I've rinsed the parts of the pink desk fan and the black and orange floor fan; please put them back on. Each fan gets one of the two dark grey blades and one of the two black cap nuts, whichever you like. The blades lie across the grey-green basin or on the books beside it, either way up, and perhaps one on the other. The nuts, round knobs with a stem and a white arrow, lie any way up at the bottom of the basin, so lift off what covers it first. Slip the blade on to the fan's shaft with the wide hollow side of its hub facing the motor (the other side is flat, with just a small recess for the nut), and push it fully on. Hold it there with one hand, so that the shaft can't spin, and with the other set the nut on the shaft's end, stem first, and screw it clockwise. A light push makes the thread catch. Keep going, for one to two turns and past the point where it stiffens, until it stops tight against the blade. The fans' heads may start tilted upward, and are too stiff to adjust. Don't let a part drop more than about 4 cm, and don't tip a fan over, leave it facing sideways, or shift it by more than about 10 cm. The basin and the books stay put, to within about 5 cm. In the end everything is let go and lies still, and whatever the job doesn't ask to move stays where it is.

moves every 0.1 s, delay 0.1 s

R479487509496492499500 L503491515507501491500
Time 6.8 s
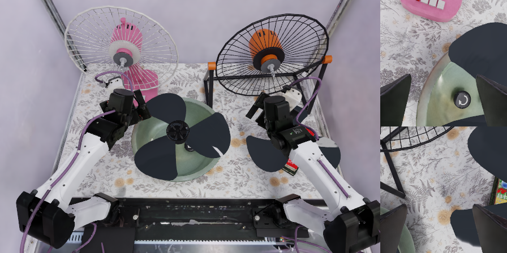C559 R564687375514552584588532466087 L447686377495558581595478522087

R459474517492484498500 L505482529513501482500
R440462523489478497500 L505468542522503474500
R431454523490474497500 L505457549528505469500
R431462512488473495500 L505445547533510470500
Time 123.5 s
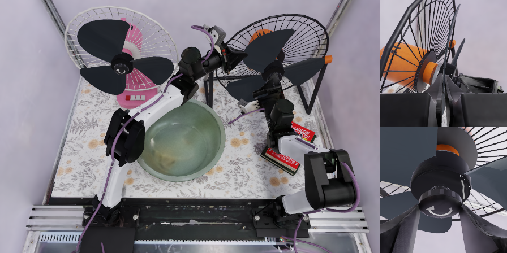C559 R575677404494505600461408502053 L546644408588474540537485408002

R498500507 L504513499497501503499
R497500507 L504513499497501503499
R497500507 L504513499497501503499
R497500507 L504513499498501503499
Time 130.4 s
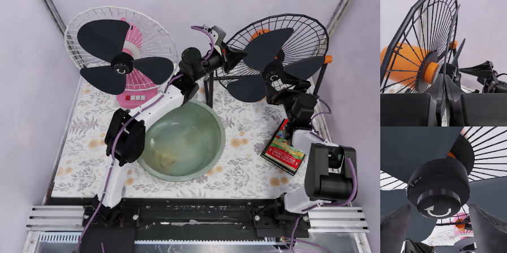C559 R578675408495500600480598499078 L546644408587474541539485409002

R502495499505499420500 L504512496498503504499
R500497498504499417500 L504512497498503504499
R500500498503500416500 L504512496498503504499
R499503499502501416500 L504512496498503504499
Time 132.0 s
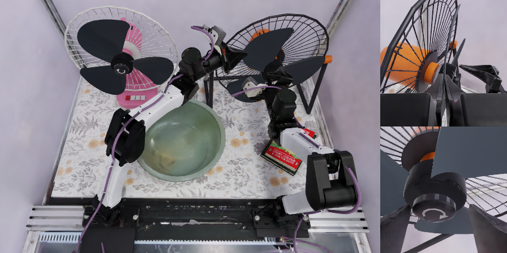C559 R574674408491504600522403506078 L546644408587474541539485409002

R504504498505502439500 L504512496498503504499
R503502498503502461500 L504512496498502504499
R502501498502501481500 L504513497498503504499
R504503498500501491500 L504512496498503504499
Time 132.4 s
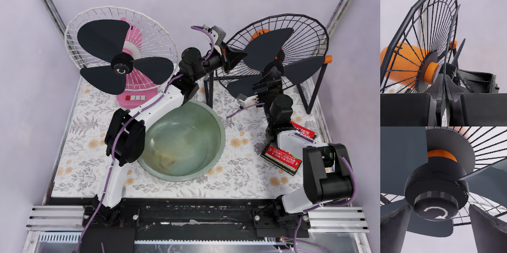C559 R574675408493503600465406501078 L546644408587474541539485409002

R504507499499501496500 L504512496498503504499
R504510499 L504512497498503504499
R504510499 L504512496498503504499
R504509499 L504512496498503504499
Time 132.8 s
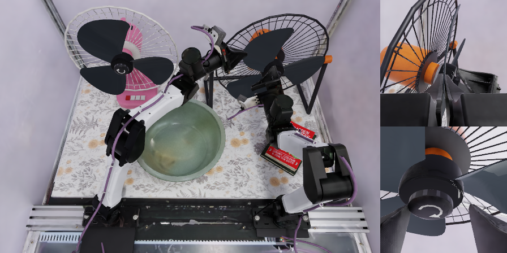C559 R574674408493502600459409499078 L546644408587474541539485409002

R503506500 L504512496498503504499
R501503500 L504513496498503504499
L504512496498503504499
L504512497498503504499
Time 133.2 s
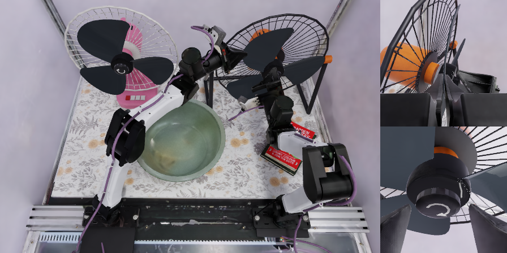C559 R575676408494504600459409501078 L546644408587474541539485409002

R500501501500500501460 L504512496498503504499
R500501502500500501460 L504512496498503504499
R500501502500500501460 L504512496498503504499
R499499502500500501460 L504512496498503504499
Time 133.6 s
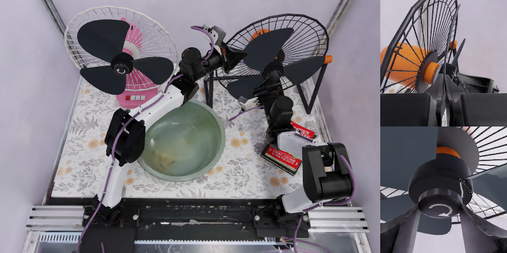C559 R575676408494504600459409501053 L546644408587474541539485409002

R499499502500500501460 L504512496498503504499
R499499502500500501460 L504512496498503504499
R499499504498499524490 L504512496498503504499
R499499504497499547490 L504512496498503504499
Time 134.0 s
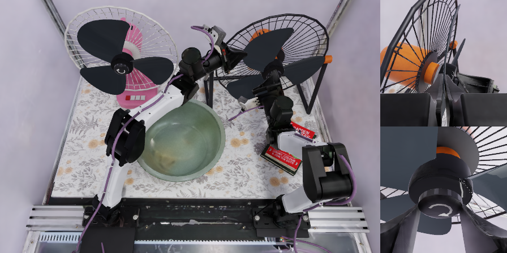C559 R575676408494504600460408501053 L546644408587474541539485409002

R499499504495499566490 L504513497498502504499
R499499504493499577490 L504513496498503504499
R499499504492499582490 L504512496498503504499
R499499503492499585490 L504512496498503504499
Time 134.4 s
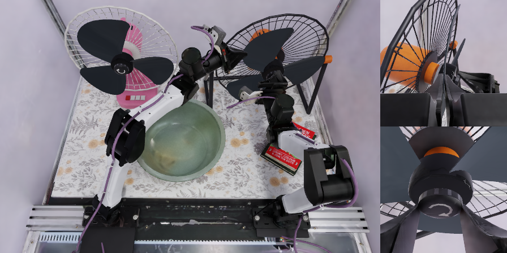C559 R575676408492502600513401503053 L546644409587474541539485409002

R499500502491499587490 L504512496498503504499
R500499501491499588490 L504512496498503504499
R499500501491499588490 L504512496498503504499
R498500501491499587490 L504512496498503504499
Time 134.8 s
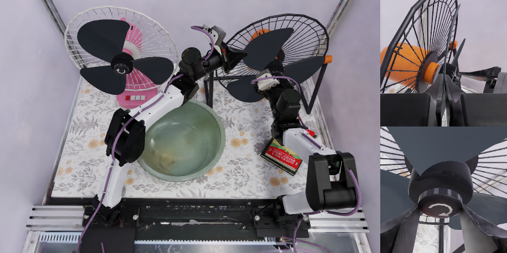C559 R575676408490501600579439508053 L546644409587474541539485409002

R498500501491499587490 L504512496498503504499
R498500500491499587490 L504512496498503504499
R498500500491499588490 L504512496498503504499
R498500502491499588490 L504512496498503504499
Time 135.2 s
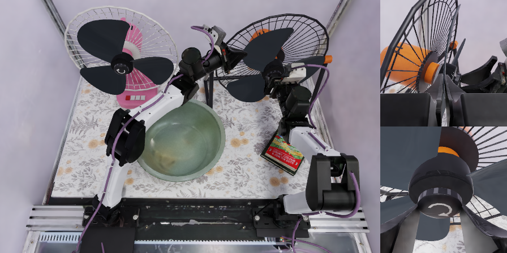C559 R575675408490498599598514511053 L546644409587474542539485409002

R498500503491499588490 L504512496498503504499
R498500504491499588490 L504512496498503504499
R497500503492499587490 L505512496498503504499
R498500501493500587490 L505512495498503504499
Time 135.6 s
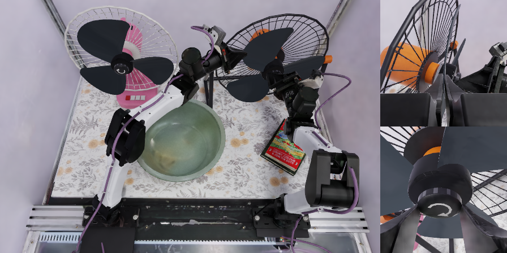C559 R576675408491498600558582507053 L546644409587474542539485409002

R498499500493500587490 L505512495498503504499
R499499500493500587490 L505512495498503504499
R500499500494500564490 L505512495498503504499
R500499500496500542490 L505512495498503504499
